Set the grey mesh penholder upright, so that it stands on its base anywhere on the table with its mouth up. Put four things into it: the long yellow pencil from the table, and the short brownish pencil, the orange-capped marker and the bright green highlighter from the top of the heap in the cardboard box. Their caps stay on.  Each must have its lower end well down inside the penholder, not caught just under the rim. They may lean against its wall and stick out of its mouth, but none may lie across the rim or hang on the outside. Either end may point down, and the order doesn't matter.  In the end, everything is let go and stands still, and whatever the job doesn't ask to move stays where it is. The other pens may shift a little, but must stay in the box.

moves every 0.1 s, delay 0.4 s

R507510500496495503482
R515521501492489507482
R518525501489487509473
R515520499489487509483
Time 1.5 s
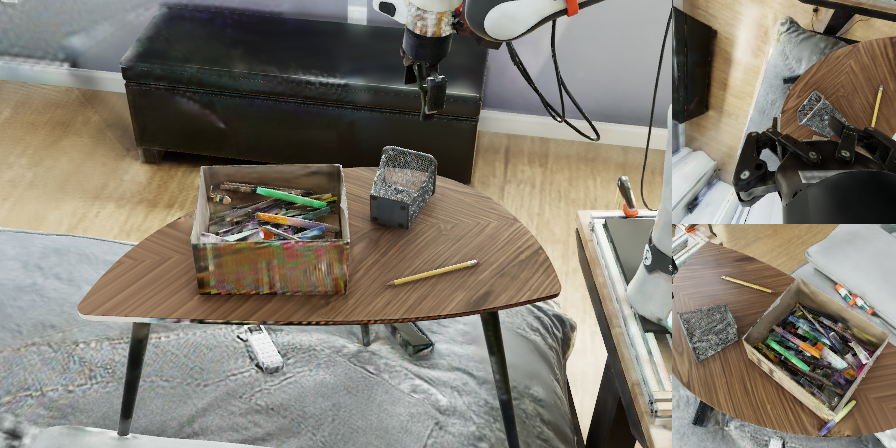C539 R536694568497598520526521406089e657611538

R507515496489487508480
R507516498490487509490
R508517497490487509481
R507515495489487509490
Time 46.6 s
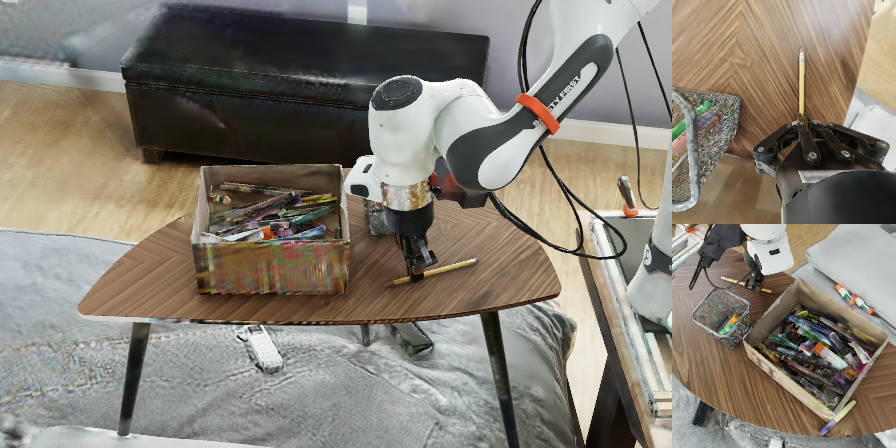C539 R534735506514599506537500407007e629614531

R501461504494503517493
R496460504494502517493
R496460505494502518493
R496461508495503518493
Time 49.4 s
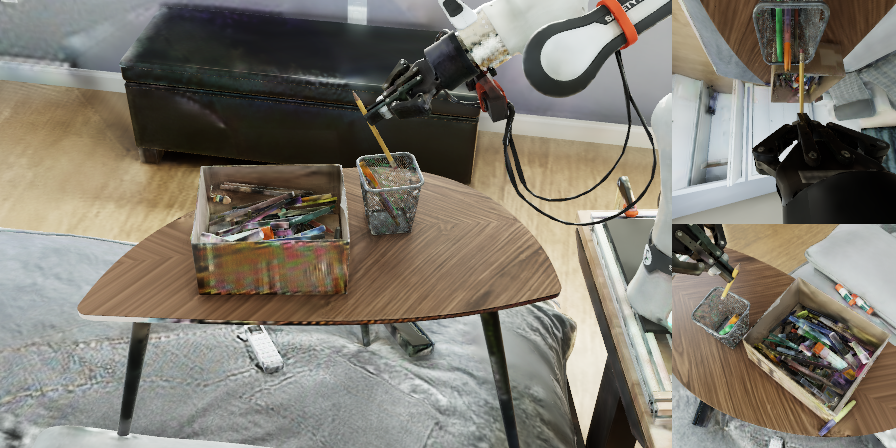C539 R513679535419558486518501402007e671614547

R503529501
R504536501
R503533500
R503528500
R503527502
R501520501
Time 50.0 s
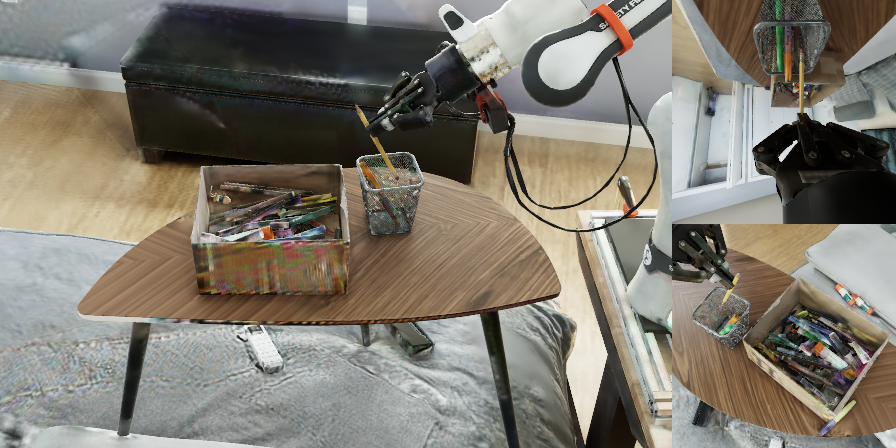C539 R514687535420558486518500402007e668614551

R500515500
R501513500
R501512500
R501509500
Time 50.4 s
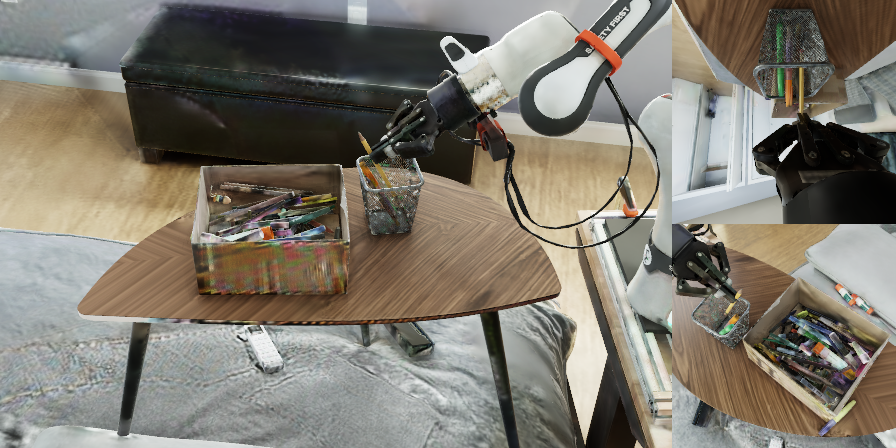C539 R516698535419558486518500402007e660615560

R499505500
R500504500
R500506500
R501507500
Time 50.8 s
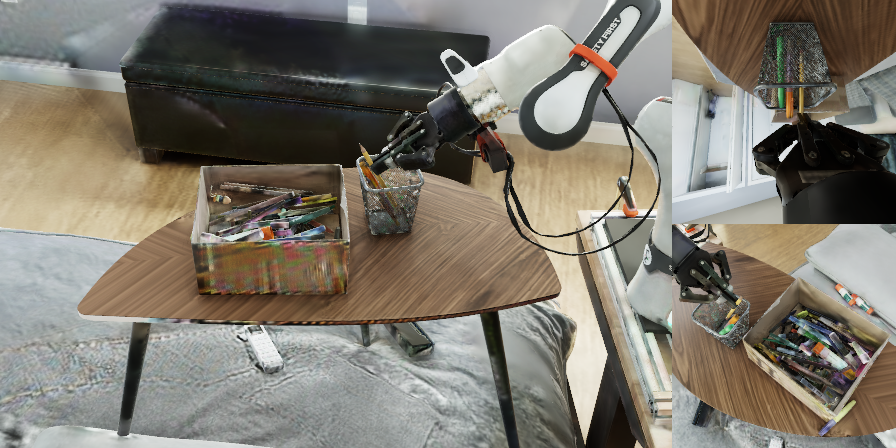C539 R516703535419558486518500402007e655615564

R500506500
R500504500
R499503500
hold
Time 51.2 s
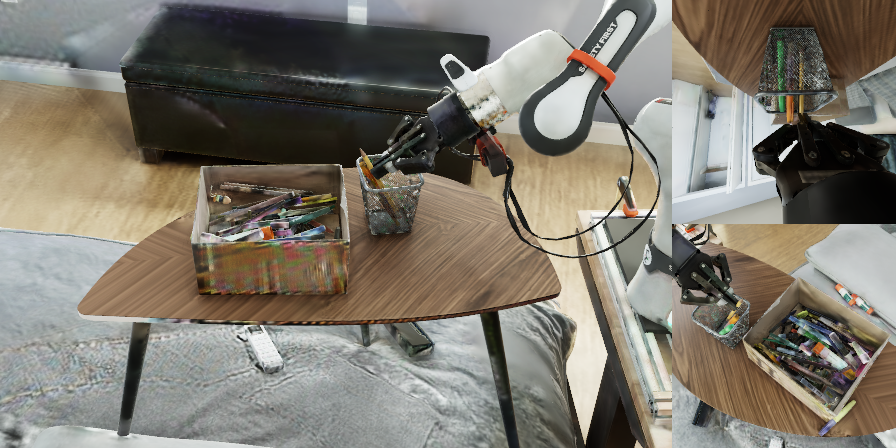C539 R517706535419558486518500402007e654616565

hold
hold
hold
R500499500500500500521
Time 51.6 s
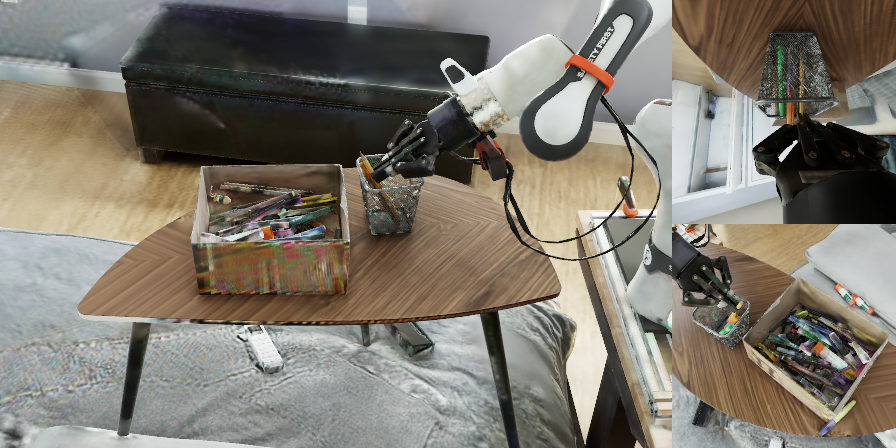C539 R517707535419557486518500402007e652616566

R500499500500500500521
R501498500500500500520
R501497500500500500510
R511485502500500496500
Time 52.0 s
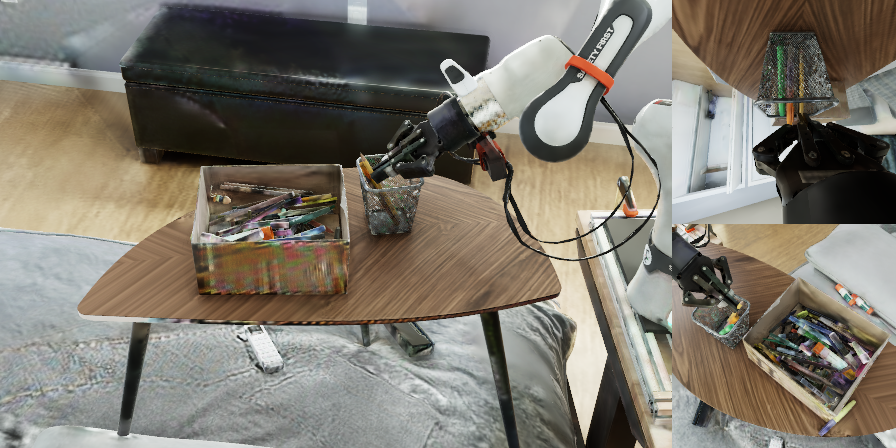C539 R517707535419557486518500402007e652616566

R520473503501500491500
R520465503502500488500e571494423
R516465502503500486500e561499414
R515467501503500484500e547504417
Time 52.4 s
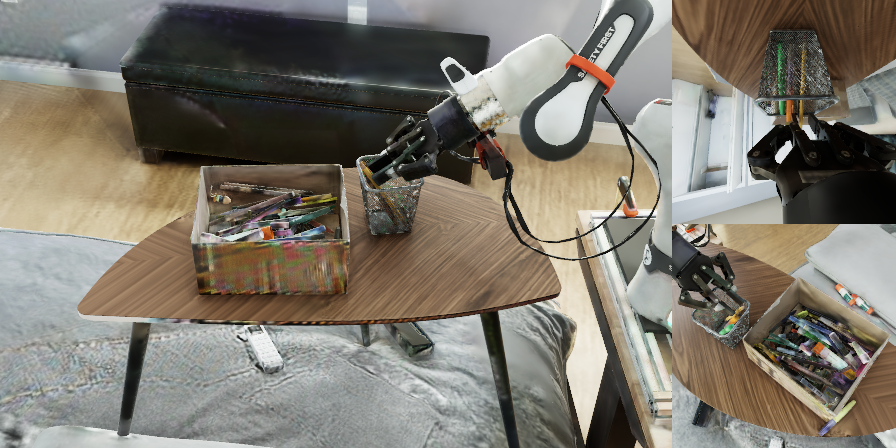C539 R517706535419558486517500402028e654616564

R515466501504500482500e537508428
R512477503503500487500e523507453
R506490502502501494500
R500504499
